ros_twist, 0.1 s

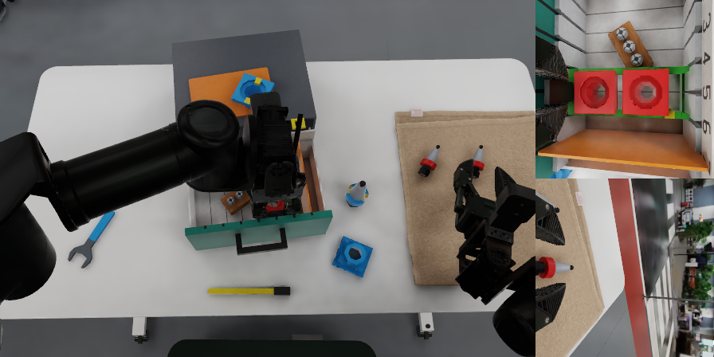R 519 -424 87, 88 -34 -34, -36 -93 0, 45. L 418 -12 99, -10 -1 -99, 13 -99 0, 26. Camera 174 -3 850, 39 1 -92, 0 -100 -1

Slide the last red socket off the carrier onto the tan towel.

right_twist: {linear: {x: 0.000, y: 0.000, z: 0.000}, angular: {x: 0.00, y: 0.00, z: 0.00}}
right_gripper: {position: 0.046}
left_twist: {linear: {x: -0.006, y: 0.003, z: 0.077}, angular: {x: 0.00, y: 0.00, z: 0.00}}
left_gripper: {position: 0.000}
